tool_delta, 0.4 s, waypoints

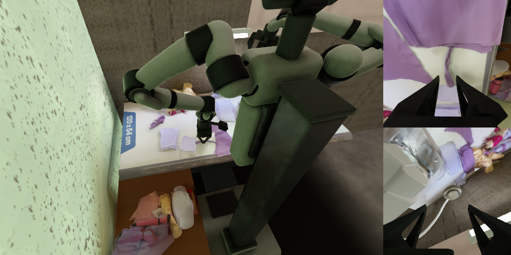R 312 388 874, -10 96 26, -88 -21 42, 89. L 60 717 646, -1 100 -1, 0 -1 -100, 36. Camera 741, 0 70 71, 100 0 0

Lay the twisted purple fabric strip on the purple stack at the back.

L500499508501501500501
